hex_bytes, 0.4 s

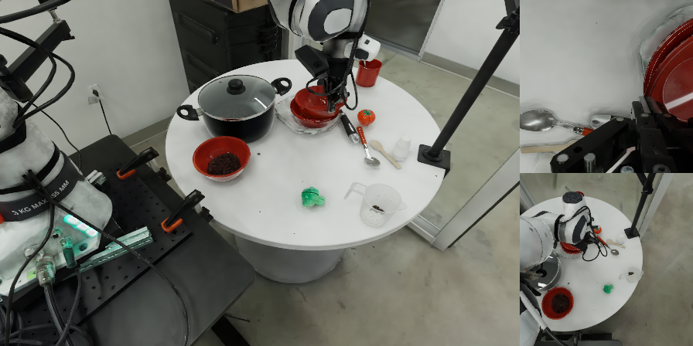R 191 483 665, 1 100 -3, -26 3 96, 3. Camera 594, -3 75 66, 100 4 0

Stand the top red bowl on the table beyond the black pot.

7E07ED6FF7F48077F8FFF
